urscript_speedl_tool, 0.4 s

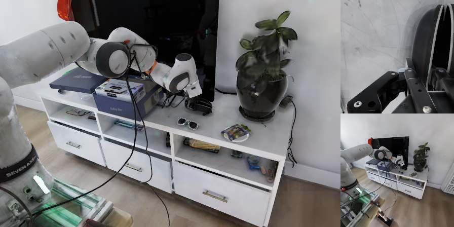R 90 660 1089, 15 94 31, 47 -35 81, 22. Camera 700, -4 54 84, 100 7 0

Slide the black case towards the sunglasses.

speedl(in_tool([0.000, 0.011, -0.022, -0.01, 0.00, 0.00]), a=5)
rq_move(191)
